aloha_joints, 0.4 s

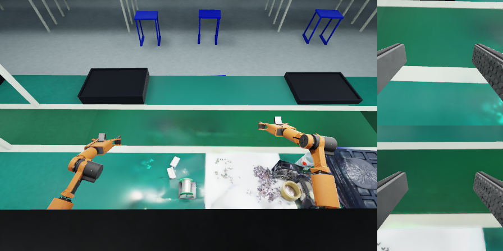R joints 112 -77 -85 -78 16 54 -8, 616 -410 235, 74 -2 -67, -2 -100 0, 73. L joints -81 -88 104 -100 16 44 -21, 562 396 187, 75 0 -66, 1 -100 1, 72. Torso joints 116. Base. Camera 59 0 985, 59 0 -81, 0 -100 0
[-1.406, -1.542, 1.811, -1.753, 0.278, 0.770, -0.366, 1.00, 1.951, -1.340, -1.483, -1.356, 0.287, 0.934, -0.140, 1.00, 0.116, 0.000, 0.000, 0.000]

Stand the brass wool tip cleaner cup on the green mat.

[-1.406, -1.542, 1.811, -1.753, 0.278, 0.770, -0.366, 1.00, 1.951, -1.340, -1.483, -1.355, 0.287, 0.934, -0.140, 1.00, 0.088, 0.000, 0.000, 0.000]
